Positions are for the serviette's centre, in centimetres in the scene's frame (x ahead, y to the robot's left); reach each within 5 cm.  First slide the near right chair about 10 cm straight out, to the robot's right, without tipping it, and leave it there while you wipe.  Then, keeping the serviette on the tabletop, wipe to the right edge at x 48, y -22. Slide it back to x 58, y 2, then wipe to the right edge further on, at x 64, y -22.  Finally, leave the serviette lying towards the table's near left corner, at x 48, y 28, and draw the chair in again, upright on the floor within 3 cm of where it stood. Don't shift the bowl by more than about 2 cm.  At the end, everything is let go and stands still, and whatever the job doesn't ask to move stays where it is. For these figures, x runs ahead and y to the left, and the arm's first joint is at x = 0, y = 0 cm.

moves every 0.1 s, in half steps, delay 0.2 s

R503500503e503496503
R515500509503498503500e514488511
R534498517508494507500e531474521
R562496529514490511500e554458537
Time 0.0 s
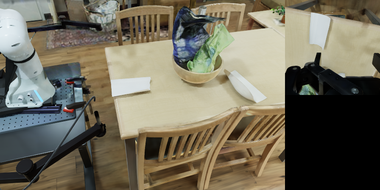C545 R437604494523597490468517593089e325544431

R594494536520486515500e581444551
R627494539525486517500e610432564
R660498533531486519500e640426570
R691506523534486517500e668426570
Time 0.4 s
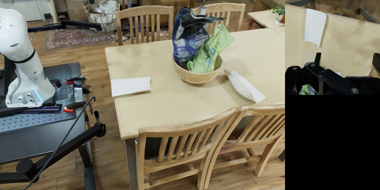C545 R446604498520598498463509593089e332539435

R719518503537488514500e692434564
R746532476537492509500e714448554
R766550442537496503500e729466540
R699540453527498501500e676482525
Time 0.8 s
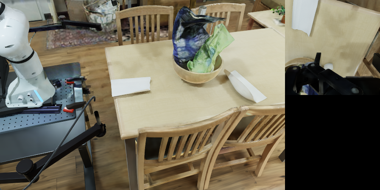C545 R473607497513598516459491591089e352531443

R705554424525500497500e681498512
R713570394523504492500e686516499
R736592342522508486500e701532483
R682576369515506489500e658530485
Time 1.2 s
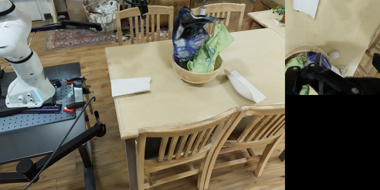C545 R507617482515594530461478589089e381529446

R678600340509508487500e662546474
R669616317506512484500e660562460
R631584363504508485500e619550468
R624606329502510486500e624566454
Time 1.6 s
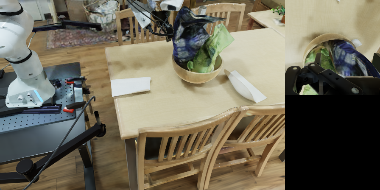C545 R528631459521592532465476590089e400533443

R613622305497512484500e623578446
R605640272494514483500e622590435
R576608325494510487500e593572449
R561610329492508488500e584576448
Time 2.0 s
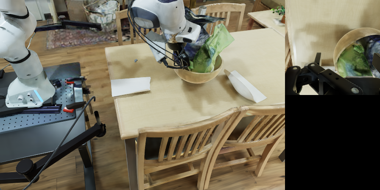C545 R542649431529591530470479593089e416542436

R549600343491508489500e572574452
R540594346491508489500e563572454
R529584361490506492500e553566458
R524560399492504493500e539552469
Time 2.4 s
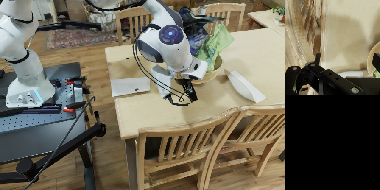C545 R546668402533591524475484596089e428553428

R523530444494502492500e524532485
R524506476497500493500
R521494493498498495500
R518490496498498495500
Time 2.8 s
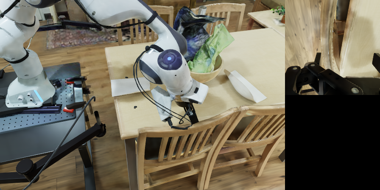C545 R547675393535591521477486596089e432558424

R516492497
R512494497
R510498498
R507500497
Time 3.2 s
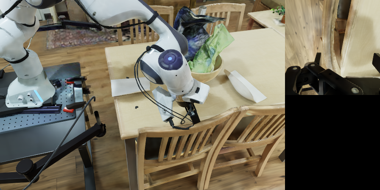C545 R548673393536591521476487596089e432558424

R505502496
R503502497
hold
hold
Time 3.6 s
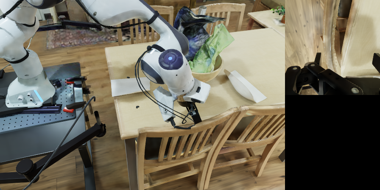C545 R549673393537591521476488596089e433559424

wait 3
R507516490
R513534481
R520552476500500500495
R522568472500500500495
R522578477502500499484
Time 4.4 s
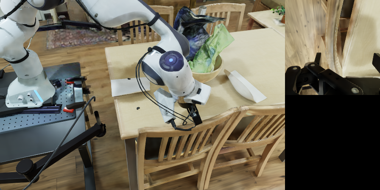C545 R550676391536591520476488596088e434561424

R522582481502500499488
R518572487502500499483
R515558493503500497493
R514538498503500497491
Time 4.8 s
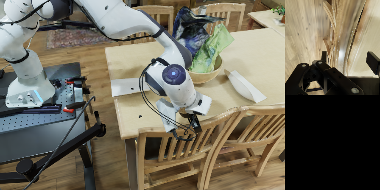C545 R552688388535592519476489596071e439568422

R511524499
R509510500503500497460
R510504502505500496460
R508500503505500498460
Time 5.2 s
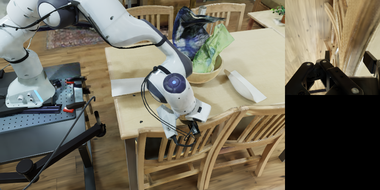C545 R553694388535592519476489596060e441573421

R505498502505500498460
R504498500504500498460
R503498503504500498470
R503498497504502498474
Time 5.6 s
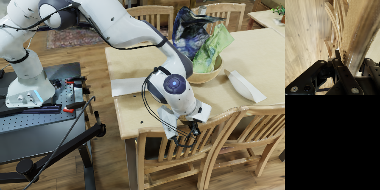C545 R553694388536591520475489596026e441573421

R503498497504502498474
R503498497504502498474
R503498497
R503498497
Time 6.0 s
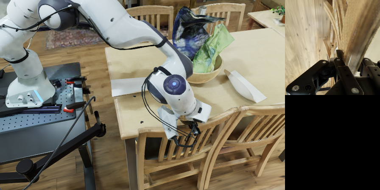C545 R553694388536591521475488596026e441573420

R503498497
R503498497
R506496493
R506484489
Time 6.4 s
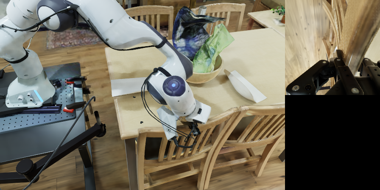C545 R553694388537591521475487596025e441573419

R504474476
R506466464500504500490
R509462456500506500490
R509460448498508501490
R513460441497508499490
R514458434495510498490
R517458426495510498490
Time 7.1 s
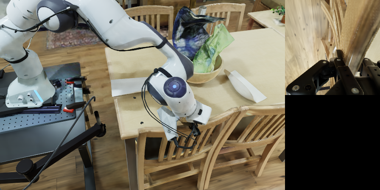C545 R553694388536590523476485596025e441574419

R519456421493510499490
R519456417492508497490
R521454416492508497490
R525454410491508495490e499512483
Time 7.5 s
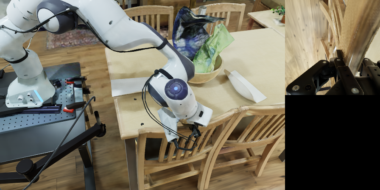C545 R553694387535590524477483596025e441575418

R527450395489508496490
R529446386489508496490
R532444382489506496490
R534444381489506496490e500528471
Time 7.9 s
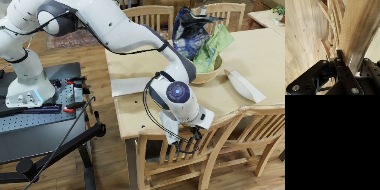C545 R554694383535590525478483596025e441576417

R538444371488506497490
R532440373487506495490e500530471
R536444376487506495490e503532472
R535442370487506495490e501536469
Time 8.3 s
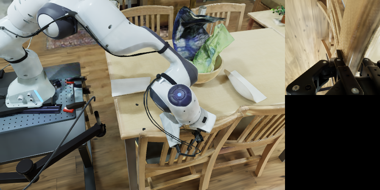C545 R555694381535590526477481596025e442578415

R536446372487506495490
R535448374484506494490e503538472
R541448363485506496490e504548465
R537452373487506495490
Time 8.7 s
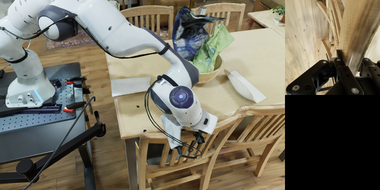C545 R556694380535590526477481595025e442580414

R533440366485506496490e501542469
R534444368485506496490
R534446372485508496490e502542471
R537442360485508496490e502552466
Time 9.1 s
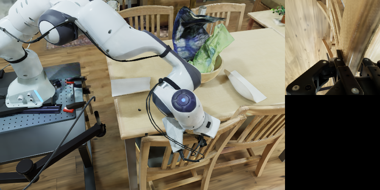C545 R557694378535590526477481595025e442582413

R533446371486508493490
R530446383487508495490e501540473
R534446381485506496490
R531444385485506496490e499544474
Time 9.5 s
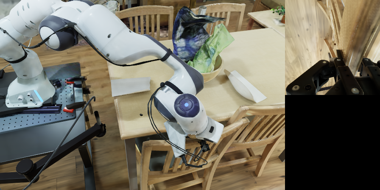C545 R559694371535590526477481596025e443586411

R531440380485506496490e501546473
R529444390485508496490
R526448411487506495490
R527452453487504495515
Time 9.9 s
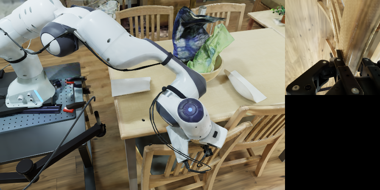C545 R560693364535590525478482596025e443591408

R526452486489500496515
R531444510489498496540
R528446531490494498539
R505440540493494503540
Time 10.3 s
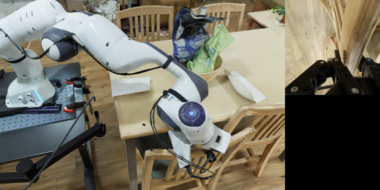C545 R564688360539589522478486597045e443592408

R486430537494494507539
R453412541495496509530
R421398549496496511521
R418422546498496510512
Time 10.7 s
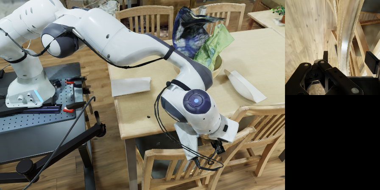C545 R567678363541589521477488597081e442586410

R425452543498496510500
R438482533496496511500
R449504528496496511500
R500500500500500500500
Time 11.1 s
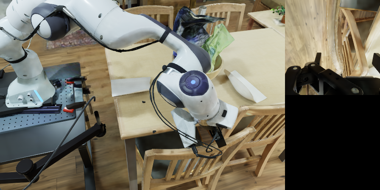C545 R563668366541589522478487597088e439576412

R500500500
hold
R494508505
R493512508
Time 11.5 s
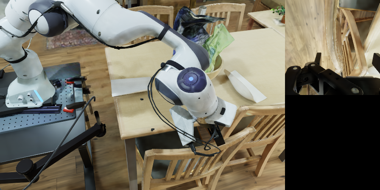C545 R563667365542589520478488597088e439575412

R491512509
R491512509
R491512509
R491512509
R491512509
R493512508
R494508507
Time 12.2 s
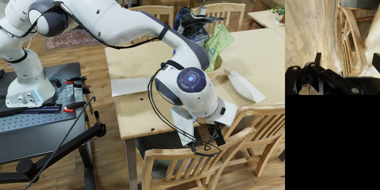C545 R563667365542589521479487597088e439575412

R496504506
R498500505
hold
hold
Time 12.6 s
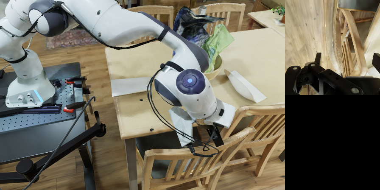C545 R562669366541589521478487597088e439575412

hold
hold
hold
hold
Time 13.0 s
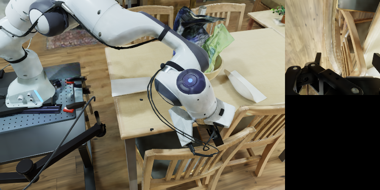C545 R562668366540589521478487597088e439574413

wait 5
R498498505501500502500e501498502
R495506522500502504500e501492511
R487514550500504509500e500480524
R476524581499506516500e498464543
R457532614495508522500e493446562
R439538636491510528500e487430576
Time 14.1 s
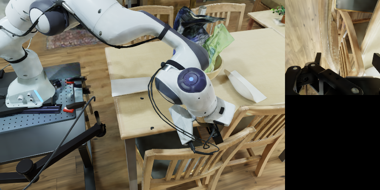C545 R561670374537590524478484596088e439572417

R417540650485512531500e474416589
R393540661483514530500e463406596
R370538667480514529500e449398600
R345536672479512527500e436394600
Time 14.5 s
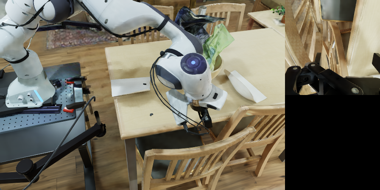C545 R553677398524595520483483597088e437565427

R325532670479510525500e422394595
R309528664477508522500e410396587
R298524654478506519500e401402576
R291520644478504514500e396408565
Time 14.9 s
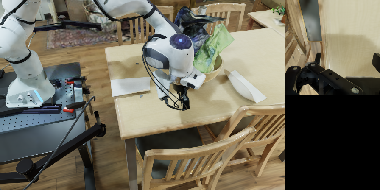C545 R532684424510599513488489599088e430553441

R290516629481502511500e392416552
R296512613484500507500e395424539
R309508596486500504500e398434527
R329504578487498501500e406444516
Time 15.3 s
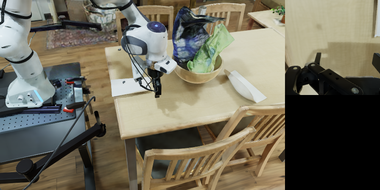C545 R506688443501600506489494599088e420544449

R356500559490498498500e418454509
R388496544493498494500e433464502
R427492529495498494500e448474497
R465488514497500493500e465482496
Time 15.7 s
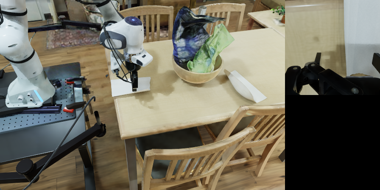C545 R480691455497600502489498599088e410538452

R491488504496500491500
R505488502496500491500
R510490502496498491500
R511492504496498491500
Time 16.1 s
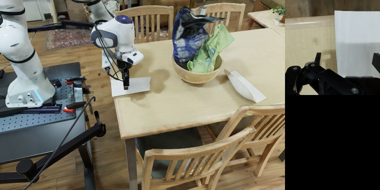C545 R476691455496600501489498599088e406536452

R511492506497498493500
R507492506498500495500
R504494505
R503496501
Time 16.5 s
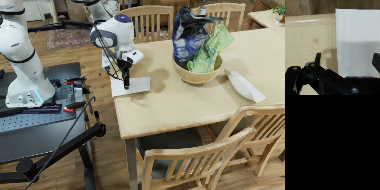C545 R477690456499600500488500599088e406536452

hold
hold
hold
hold
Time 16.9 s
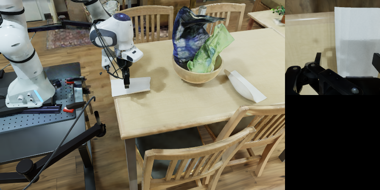C545 R478689456500600500489500599088e405535452

hold
R511520499500496500486
R520538500500494500486
R529556500500490500475
R537568503501488502485
R535560504503492501486
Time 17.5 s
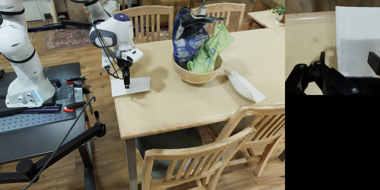C545 R478692456501600499486501599070e408537453

R537560505503492501481
R536554506503492501486
R534552507503492501486
R531546506503494503493
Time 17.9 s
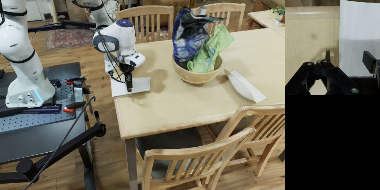C545 R481697455501600498483502599054e414540455

R527542507
R527538505
R525536506
R523536507
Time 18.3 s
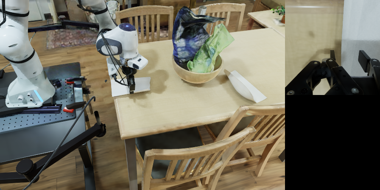C545 R483701455500600498481502598046e418543456

R521534508
R519534509
R517528508504500500460
R515524509504500500460
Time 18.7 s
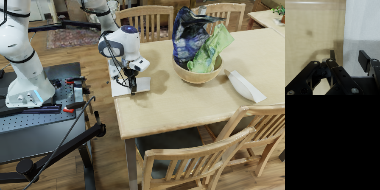C545 R485704455500600498481502598046e420545456

R512520508504498500460
R512518508504498500466
R510518508505498502475
R510518507505500502485
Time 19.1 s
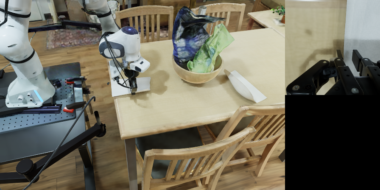C545 R486705455501600498481502598015e422546456

R509516505503500503493
R508512503503500501494
R503508503501500502494
hold
